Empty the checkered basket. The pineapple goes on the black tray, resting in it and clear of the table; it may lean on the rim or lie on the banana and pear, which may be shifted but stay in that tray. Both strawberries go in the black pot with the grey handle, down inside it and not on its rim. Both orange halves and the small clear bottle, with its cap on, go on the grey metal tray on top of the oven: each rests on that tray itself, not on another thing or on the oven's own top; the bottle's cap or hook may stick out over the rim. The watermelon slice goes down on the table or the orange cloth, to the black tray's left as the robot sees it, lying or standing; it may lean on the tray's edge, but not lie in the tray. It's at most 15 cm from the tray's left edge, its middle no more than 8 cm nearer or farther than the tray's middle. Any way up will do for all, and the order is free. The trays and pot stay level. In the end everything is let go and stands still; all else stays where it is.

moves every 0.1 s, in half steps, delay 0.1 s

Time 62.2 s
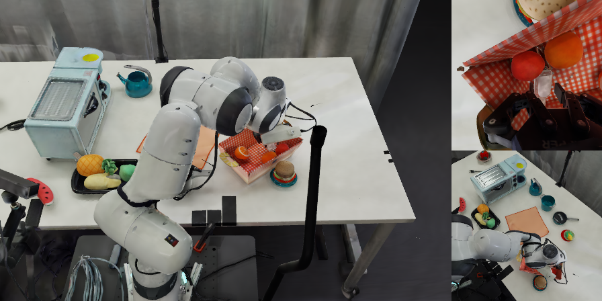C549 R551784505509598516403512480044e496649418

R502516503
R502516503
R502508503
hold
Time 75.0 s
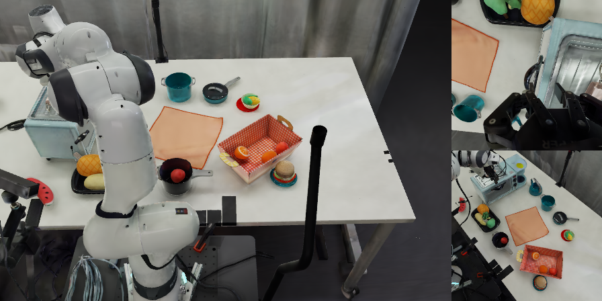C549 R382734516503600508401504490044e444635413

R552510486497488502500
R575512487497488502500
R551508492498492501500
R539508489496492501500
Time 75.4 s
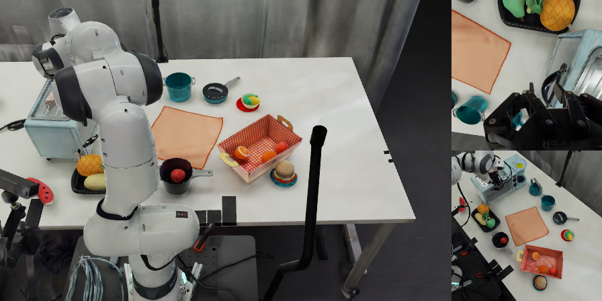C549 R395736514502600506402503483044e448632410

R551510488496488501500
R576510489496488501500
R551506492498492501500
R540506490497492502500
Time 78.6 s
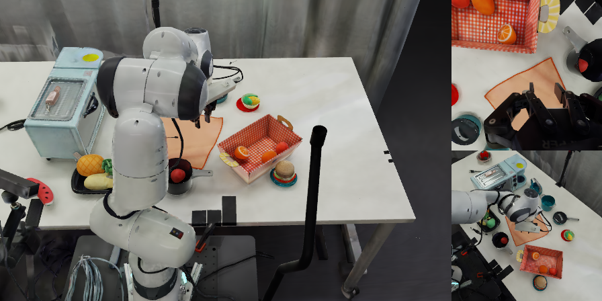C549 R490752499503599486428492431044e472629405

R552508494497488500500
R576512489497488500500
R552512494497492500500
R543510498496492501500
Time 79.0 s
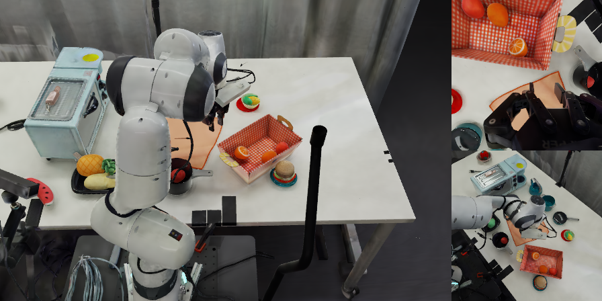C549 R501754498504599484434490426044e475631406

R554508495496488501500
R576512491496488501500
R552510494497492500500
R544508495497492500500
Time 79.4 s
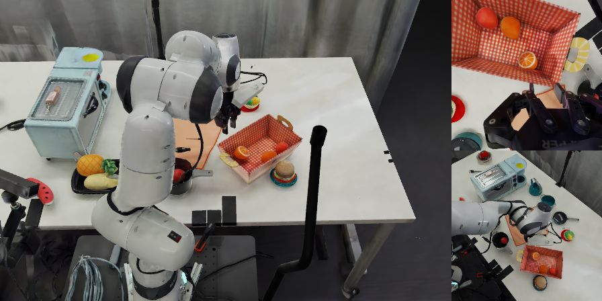C549 R514757496506598481440488421044e480633408

R554506492497490500500
R576512489496490501500
R554512495498494501500
R543510498497494500500
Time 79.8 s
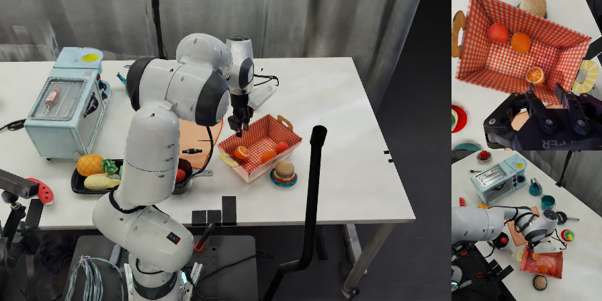C549 R526759494507598479445486417044e484636410

R552508494497492500500
R567514490496492501500
R555514494498494501500
R534510499497492500500
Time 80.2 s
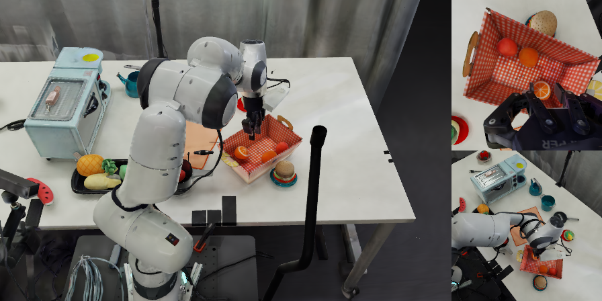C549 R536761493507597478449484415044e487638412

R526508498497490500500
R529510496497492500500
R525510497
R519506499498496501500
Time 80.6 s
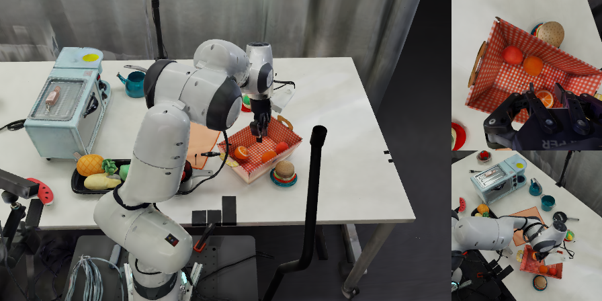C549 R542763492509597476454483413044e490641413

R514506499
R516506498497496500500
R516504498
R513504498499496498500
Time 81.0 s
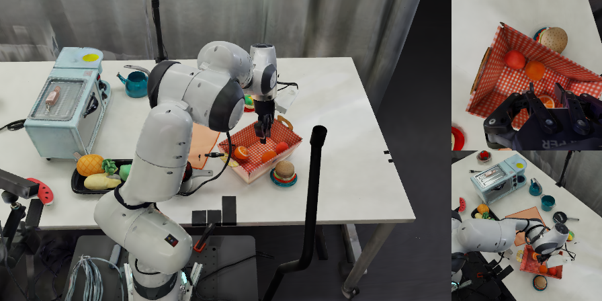C549 R544764492509596475456482412044e491642414

R512504499
R506504501
hold
hold
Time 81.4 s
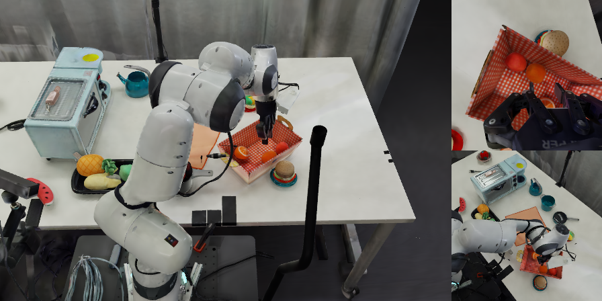C549 R545764491510596475457482411044e491642414

hold
R507524502502486503538
R512548506505474506538
R514566499505482504535
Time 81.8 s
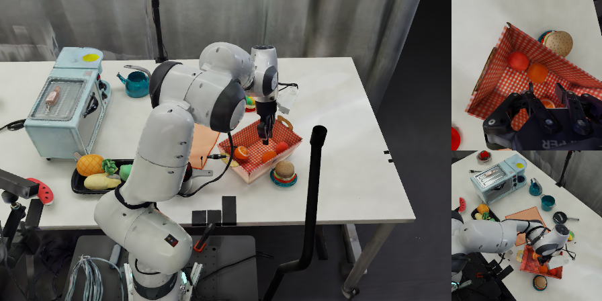C549 R547771492510597478468482407060e493644415

R511558494504492502526
R505542496501494502517
R502520499501496502509
R504518499
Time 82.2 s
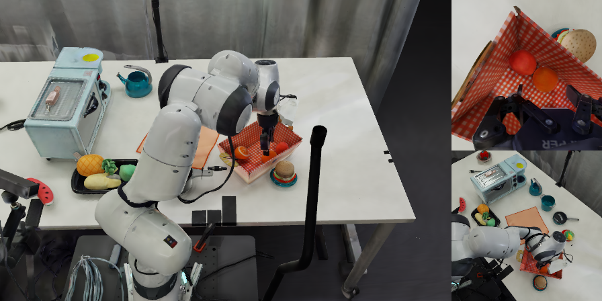C549 R548779491510597480472483406081e495648417

R504518495
R502526493
R504522495
R503514498
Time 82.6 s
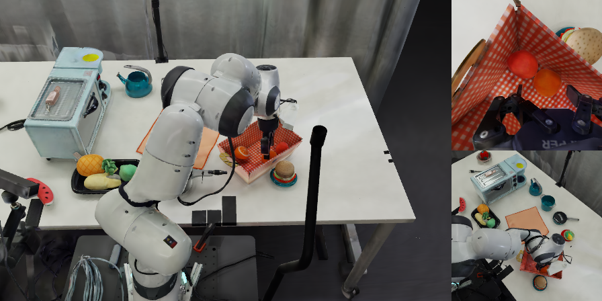C549 R548783490510597480472483405082e497649418

R503512498
R503514498
R503516498
R503512498
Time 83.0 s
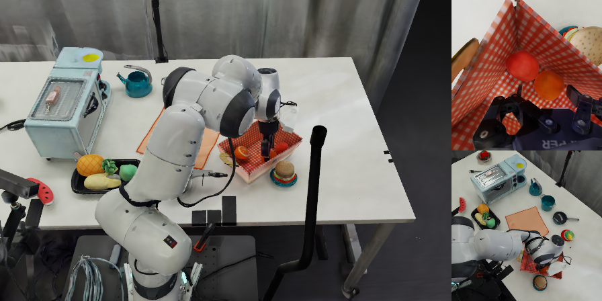C549 R549786490510597480472483405082e497650418

R502504499
hold
hold
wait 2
R498498494499502498460
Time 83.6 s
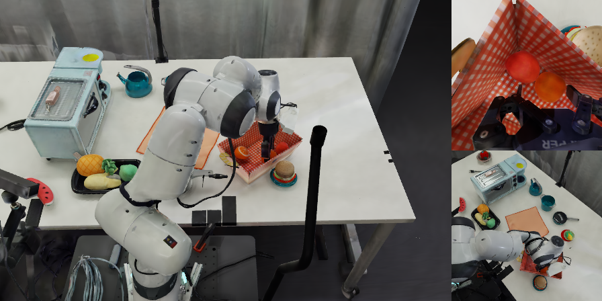C549 R549786490510597480472483405082e497651418

R496498488499502498460
R496498488500500500460
R499498496500500500460
R502498499500500500460
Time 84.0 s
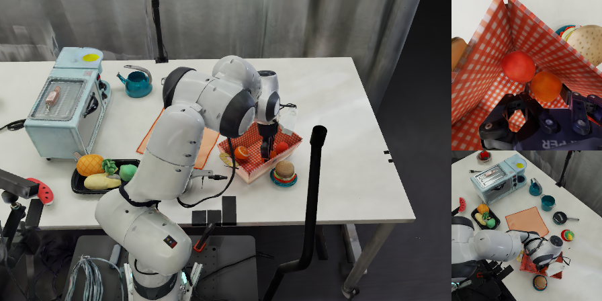C549 R548786488510597479471483406051e497650418

R500500500500500500460
R494466512500500500460
R488430524500500500460
R461408528501508502460
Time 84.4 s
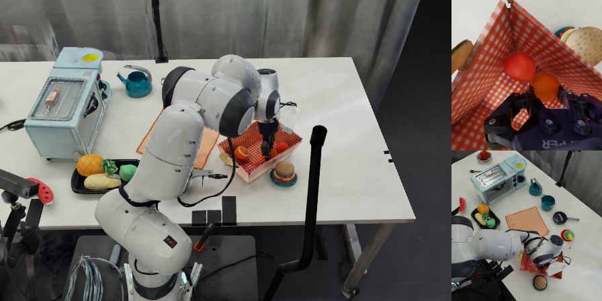C549 R548779491511597480471484406044e495647417

R442418523502514503490
R420438517503520500490
R409438515503524500490
R402434515503524500490
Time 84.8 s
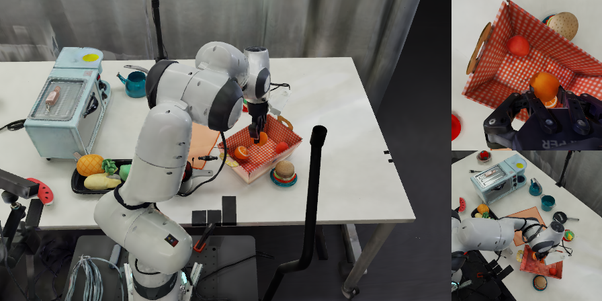C549 R533763496508598481458486410044e487639412

R406434514504524502490
R409438512504524502490
R406438514504524502490
R405434516504526499490
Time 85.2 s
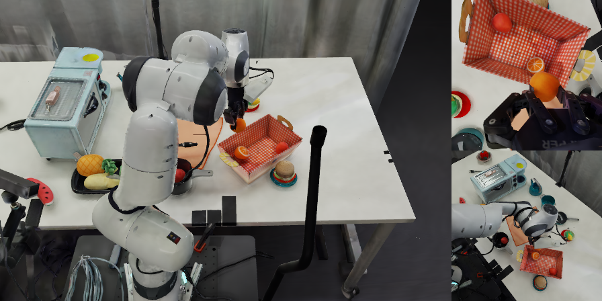C549 R510748500504599483440489421044e478632407

R406436514504526499490
R406438514504524502490
R406440514504524502490
R421452514503520500490
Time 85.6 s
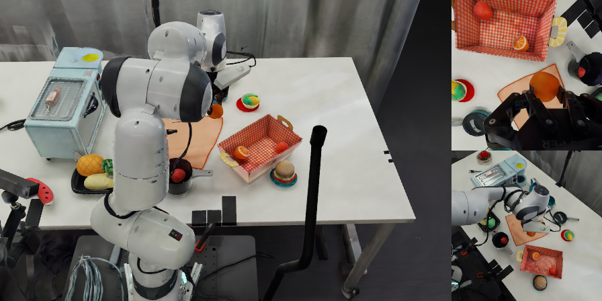C549 R493736504501599486428491431044e472628403

R431466511501516502490
R438476511501516502490
R459482508501512502490
R453484507503510500490
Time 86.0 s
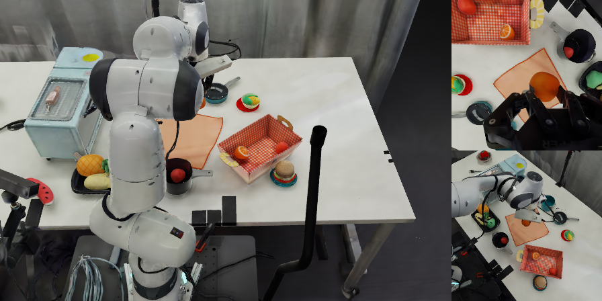C549 R480730506500599487421492439044e468626401

R443486510503514500490
R428484513503516500490
R449486508501512502490
R456492508501510502490
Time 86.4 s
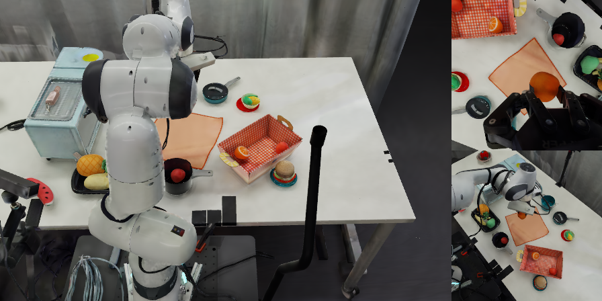C549 R468727508499599489416493447044e465626400

R446496510501514502490
R422496515503516500490
R448496511503510500490
R458500511501510502490
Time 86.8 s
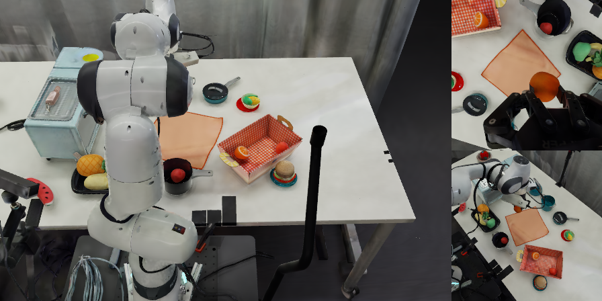C549 R456726510498600491411494455044e463626401

R445502513501514502490
R423500517503514500490
R447500512502510499490
R458500511502510499490
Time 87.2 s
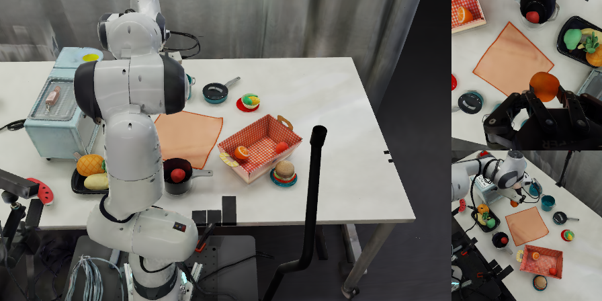C549 R444726512497600493407495463044e460627403

R446502515501514502490
R425502516503516500490
R450500510503510500490
R458500511503510500490
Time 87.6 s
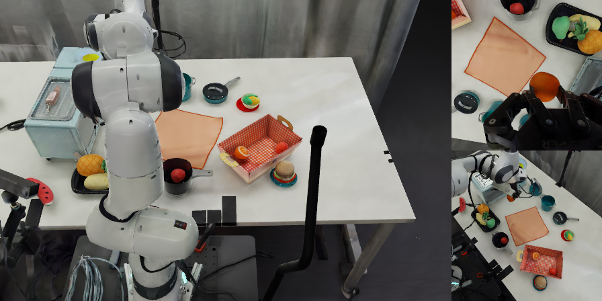C549 R432726515496600495404495472044e458628405

R446500515501514502490
R422502515501514502490
R448500511502510499490
R458500511502510499490
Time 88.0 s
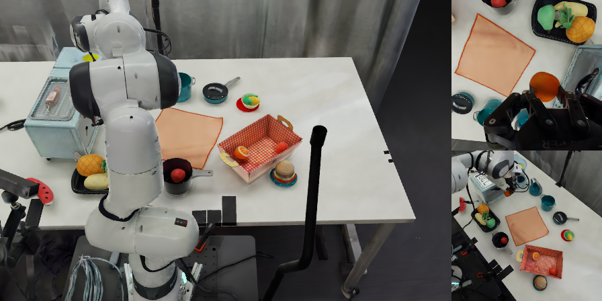C549 R420726517496600497402495481044e456630407

R446500515503514500490
R423502517503516500490
R449502512502510499490
R458500514500510500490
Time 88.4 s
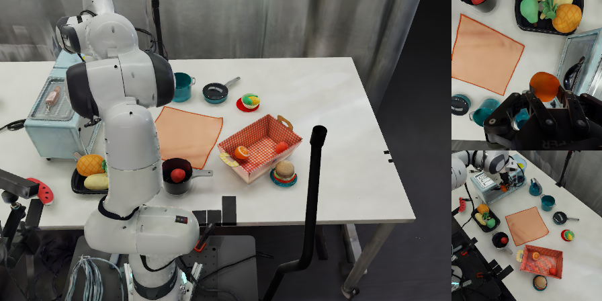C549 R408726520495600499401495490044e453632411

R448498514500514500490
R423500514502514499490
R447500509502510499490
R458500514502510499490
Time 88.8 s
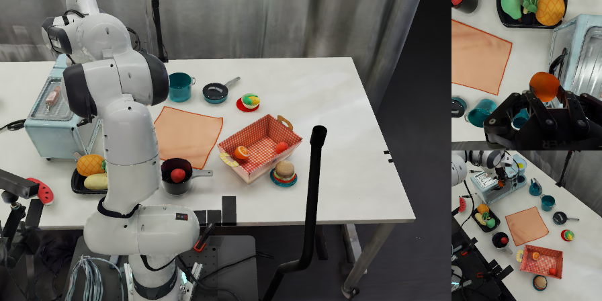C549 R396726522496600501400496499044e449635415

R450500517501510502490
R425502516502510499490
R450502510502508499490
R459502512502510499490
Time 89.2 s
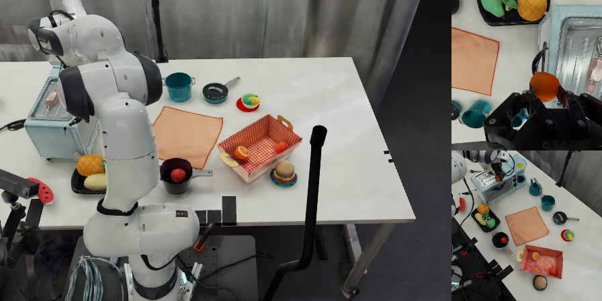C549 R384726524496600503400496506044e444640419

R448502514500514500490
R425506516502514499490
R447506512502508499490
R464508512503512500490
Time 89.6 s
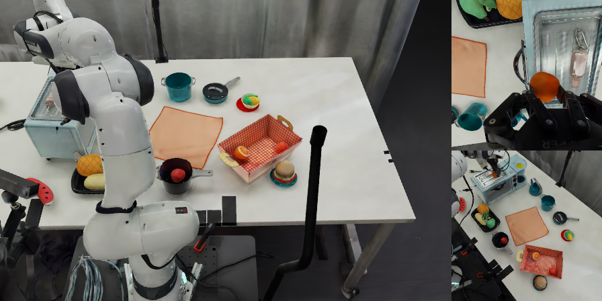C549 R372727527496600504401495514044e439645422

R464512512503518500490
R450518510503516500490
R470512507502508499490
R496514508
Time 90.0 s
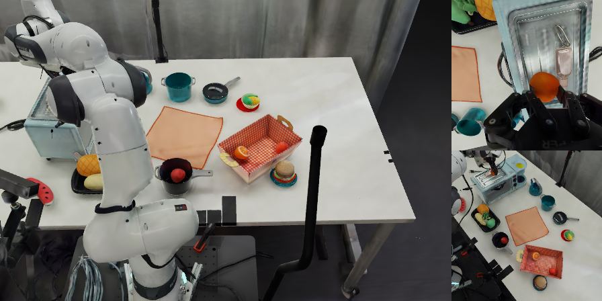C549 R364730528496600506403495524044e435649424

R504520505
R496528501
R496522501
R498514501
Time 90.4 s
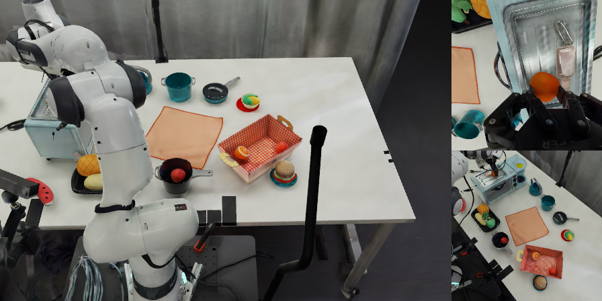C549 R365734529496600506403495524044e434651425

R498514501
R498516501
R498516501
R498512501
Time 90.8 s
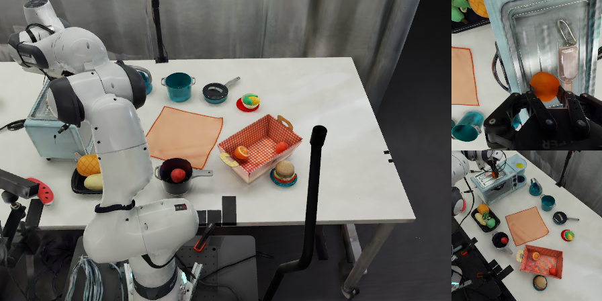C549 R365737529496600506403495524044e434651426

R498506501
hold
hold
hold
R498500501500500500520
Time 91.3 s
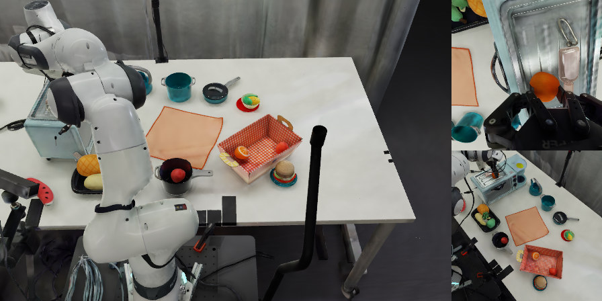C549 R364738529496600506403495524044e434652426

R498500501500500500520
R500500500500500500520
R500500500500500500514
R505464496500500500505
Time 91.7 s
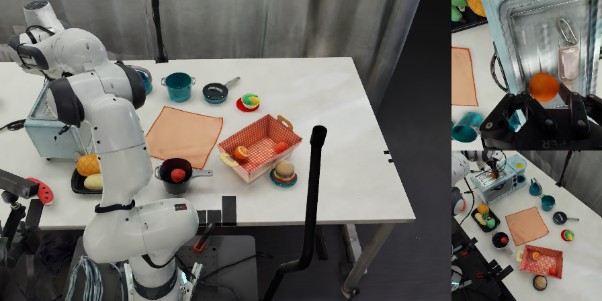C549 R364738529496600506403495524064e434651425

R510430493
R531422487498500497500
R547448486496498495500
R562482489498498494500
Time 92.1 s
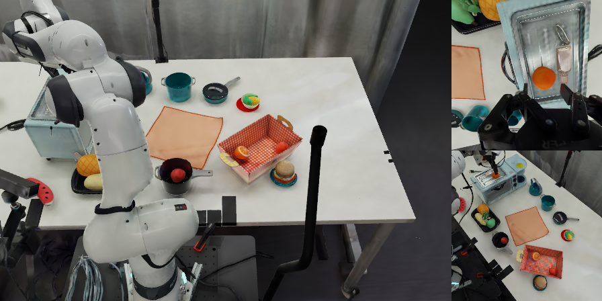C549 R372724527499600506403498524064e436645422

R568490487498498494500
R570488483498498494500
R543492488
R543498488499498498500
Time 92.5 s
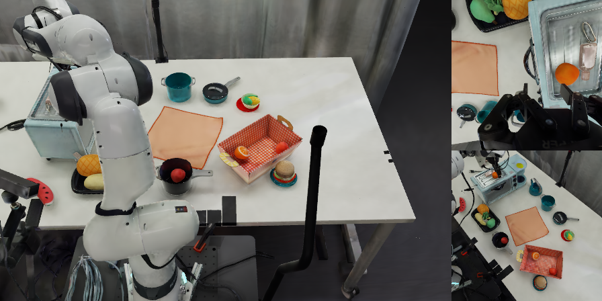C549 R383722526503600505403502524064e441640418

R555500487500498497500
R577498486499498496500
R549496489
R541500488499500498500
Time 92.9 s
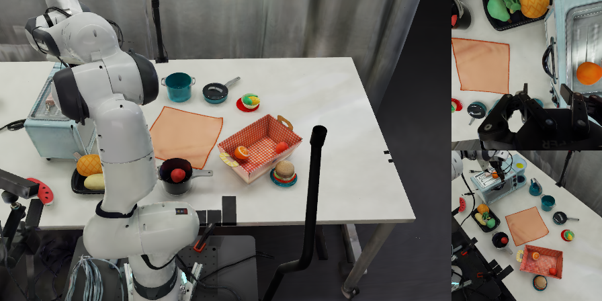C549 R395722524506600505403505523064e445636414

R552502486500498497500
R575500484499498496500
R549498489
R542502489500498497500
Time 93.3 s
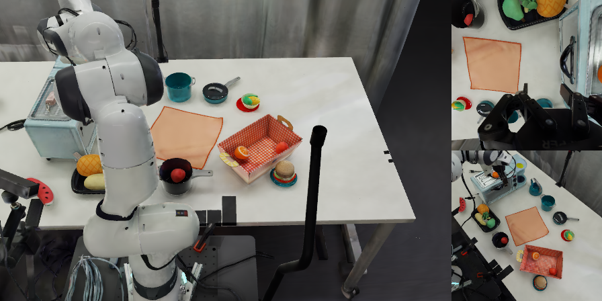C549 R407722522508600504403507522064e448632410

R553502488499498496500
R577500486498498494500
R547498490
R542500489500498497500
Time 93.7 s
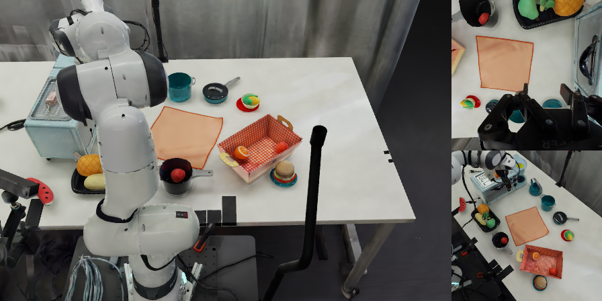C549 R419722520512599503403511521064e451629406

R555502487501498494500
R578500485501498494500
R549500489
R542504489500498497500
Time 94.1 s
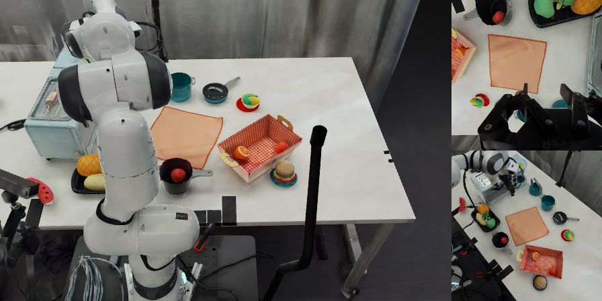C549 R431722518515599504403514521064e453627403

R552508486498498494500
R575508487498498494500
R548504492
R542506489500498497500
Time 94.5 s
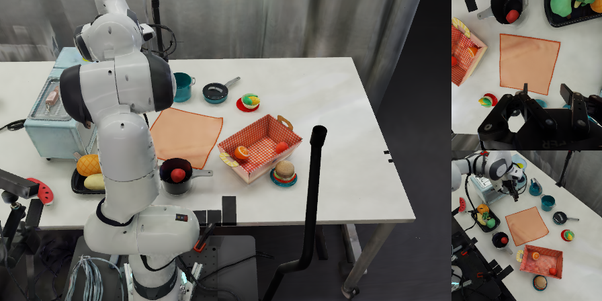C549 R442723516518598503403517520064e455626401

R552512486499498496500
R574516485500498493500
R548510492
R539512489
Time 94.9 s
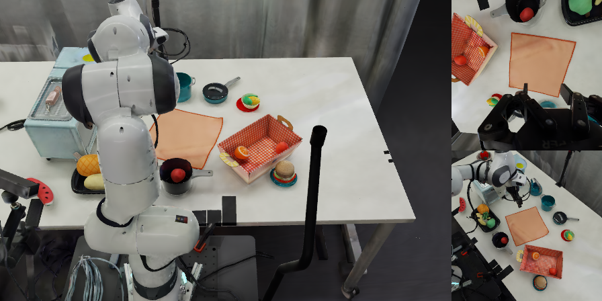C549 R454726514522598502404521519064e457625399

R551516488499498496500
R574522485498498494500
R544516492
R538516492500498497500
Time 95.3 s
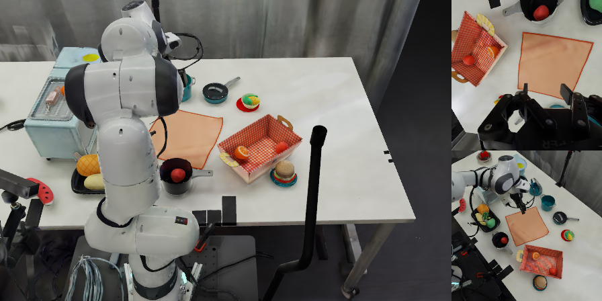C549 R465730512525597502405524518064e459624398

R552520489501498494500
R571528485500498493500
R546518491
R538516492
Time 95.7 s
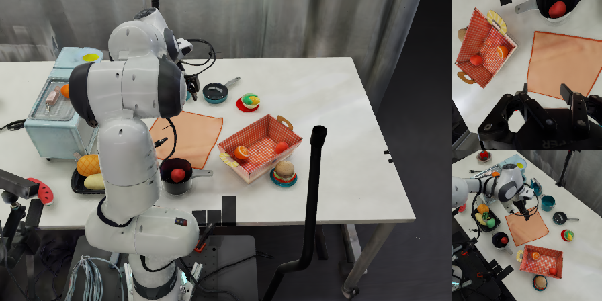C549 R477734510528596502405527517064e461625398

R550522490499498496500
R571530488500498493500
R542522494
R538518494500498497500
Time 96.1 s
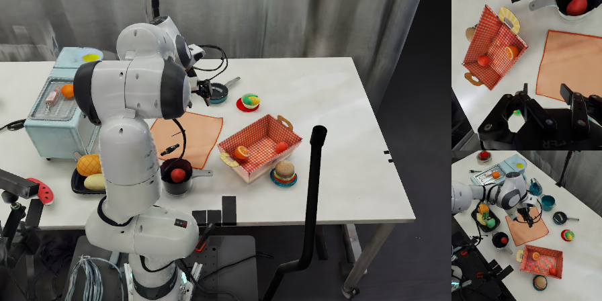C549 R487739508531595501406531516064e463625399

R553520491499498496500
R571530488498498494500
R544522492
R538516494500498497500
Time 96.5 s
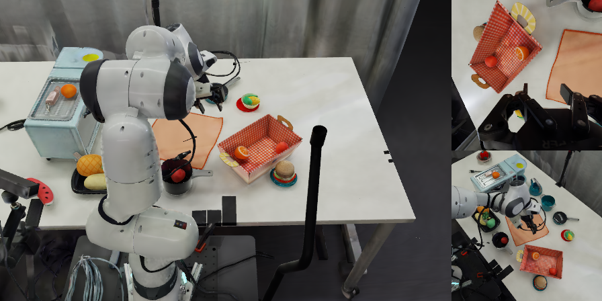C549 R498743506534594501407534515064e465626400

R550518490499498496500
R572530487499498496500
R542524494
R538518494499498496500
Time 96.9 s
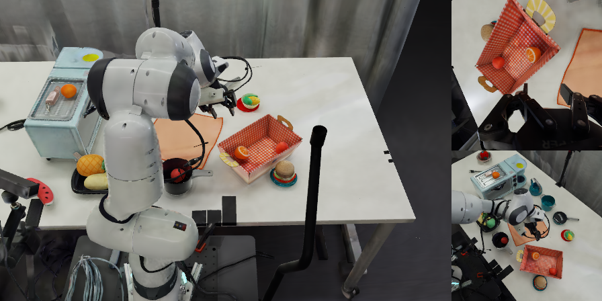C549 R510747504537593501408536514064e468627402

R547518490500498493500
R569528486500500493500
R545522494
R541518495500498497500
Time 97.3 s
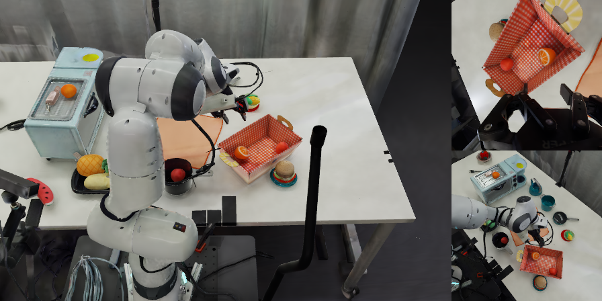C549 R521752502541591501409540514064e471629405

R550518493499498496500
R571530488498498494500
R545522494
R538518497500498497500
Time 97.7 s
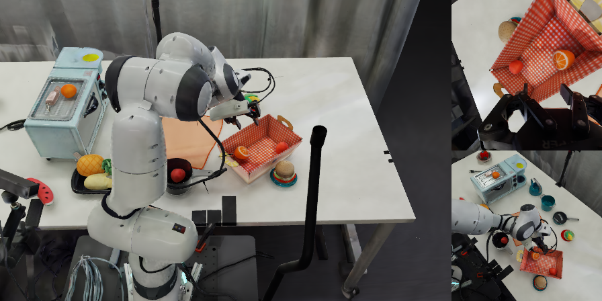C549 R532756500543590500411543513064e474631408

R548518492499498496500
R564526490499498496500
R546522496500498497500
R529512499500498497500
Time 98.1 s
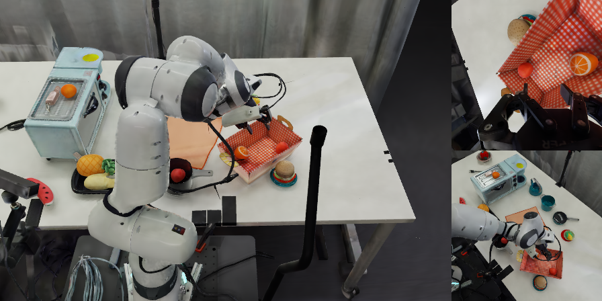C549 R542760499546589500412545512064e477633410

R525510497
R528512494500500497500
R523512498
R516508498
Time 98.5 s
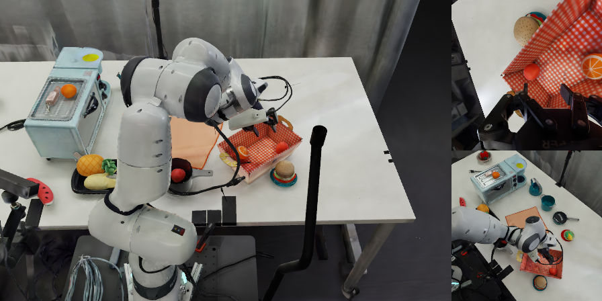C549 R547762498547588500412547511064e478635411

R513506498499500498500
R515506497
R513506498
R514506499
